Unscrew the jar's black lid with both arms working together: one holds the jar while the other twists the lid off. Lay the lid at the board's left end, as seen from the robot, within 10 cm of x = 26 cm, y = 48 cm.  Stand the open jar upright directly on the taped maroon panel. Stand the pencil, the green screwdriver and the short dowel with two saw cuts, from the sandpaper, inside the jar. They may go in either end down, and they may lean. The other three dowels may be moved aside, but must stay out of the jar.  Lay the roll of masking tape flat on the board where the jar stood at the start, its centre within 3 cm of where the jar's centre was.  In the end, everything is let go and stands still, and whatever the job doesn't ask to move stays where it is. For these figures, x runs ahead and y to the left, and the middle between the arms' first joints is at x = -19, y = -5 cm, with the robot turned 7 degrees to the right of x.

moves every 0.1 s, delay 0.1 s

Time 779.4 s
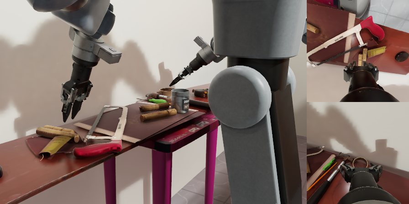C515 R522571589429567520529502596101e648507521 L439570452468593516458501409033e466487351

R499498501
R498498501
R498498501
hold
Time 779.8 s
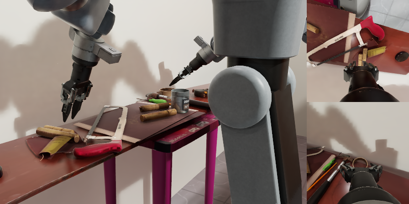C515 R522570589429567520529502596101e648506522 L439570452468593516458501409033e466487351

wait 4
R494507502500496499500 L502509498
R490513504501492499500 L504517496500501500500
R491514507501493499500 L505520494
R496515505500497499500 L503515496
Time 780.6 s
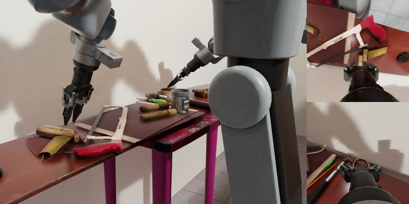C515 R519573590428567515522501598101e646506525 L440573451468593517458502409033e467487351

R498513503 L501511498
R498512500e497499504 L501510500
R498509500e498497504 L501509500
R500506501 L501507500
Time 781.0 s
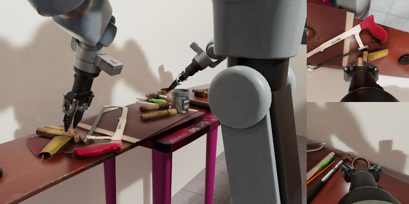C515 R518578590428568514520501598101e643506527 L440577451468593516458501409033e468488351

R500506501 L502506500
R499506501 L501506500
R499506500 L502506500
R500503500500500500460 L501504499500500500468
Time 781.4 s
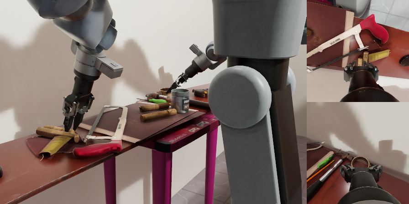C515 R517580591428568514520501598101e642506528 L440579451468593516458501409033e468489351

R500501500500500500460 L500503498500500500468
R500501500500500500460 L500502498500500500477
R500501500500500500460 L500502498500500500479
R499501499500500500460 L500502498500500500479
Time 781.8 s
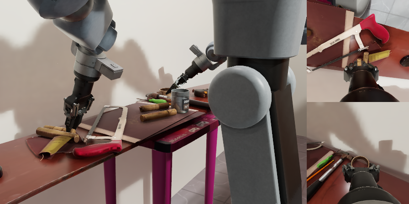C515 R517580591428568514520501598088e642506527 L440579451468593517458502409022e468489351

R500501499500500500460 L500502498500500500479
R500501499 L501501498
L501501498
L501501498
L501501498
hold
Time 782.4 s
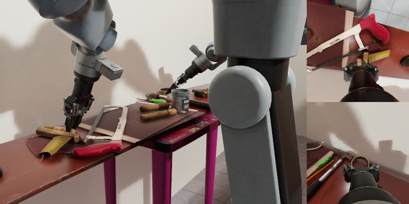C515 R517580591428568514520501598088e642506527 L440580451467593517458502409022e468489350

hold
hold
hold
R500487500 L501479500
